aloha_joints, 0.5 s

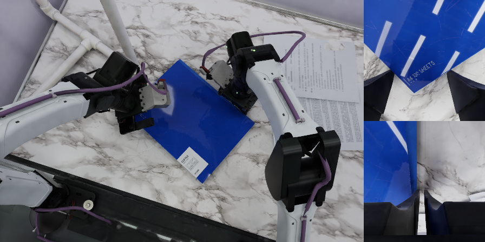R joints 28 140 118 -71 2 -41, 395 -127 13, -5 -4 -100, 93 -37 -3, 10. L joints -19 94 51 -26 20 41, 288 172 23, 19 -41 -89, -89 -45 1, 91. Camera 129 -11 748, 23 7 -97, 29 -96 0
[-0.325, 1.646, 0.882, -0.457, 0.341, 0.710, 1.00, 0.482, 2.445, 2.062, -1.241, 0.027, -0.715, 0.11]

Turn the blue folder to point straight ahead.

[-0.335, 1.660, 0.897, -0.459, 0.339, 0.711, 1.00, 0.471, 2.350, 1.919, -1.179, 0.010, -0.656, 0.12]
